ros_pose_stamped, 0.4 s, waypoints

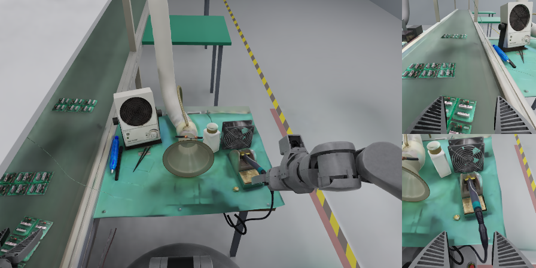R 495 -260 170, 53 9 -84, 6 -100 -7, 73. L 383 436 95, 89 -3 -45, -3 -100 1, 81. Camera 14 -24 816, 73 -5 -68, -4 -100 3
right_pose: {position: {x: 0.4955, y: -0.2597, z: 0.1705}, orientation: {x: -0.960, y: -0.018, z: -0.276, w: 0.042}}
right_gripper: {position: 0.0727}
left_pose: {position: {x: 0.3830, y: 0.4358, z: 0.0945}, orientation: {x: 0.852, y: -0.011, z: 0.523, w: 0.012}}
left_gripper: {position: 0.0815}

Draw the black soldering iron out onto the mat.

right_pose: {position: {x: 0.5433, y: -0.2579, z: 0.1967}, orientation: {x: -0.971, y: -0.059, z: -0.230, w: 0.031}}
right_gripper: {position: 0.0674}
left_pose: {position: {x: 0.3906, y: 0.3778, z: 0.1264}, orientation: {x: 0.834, y: -0.049, z: 0.548, w: 0.036}}
left_gripper: {position: 0.0578}
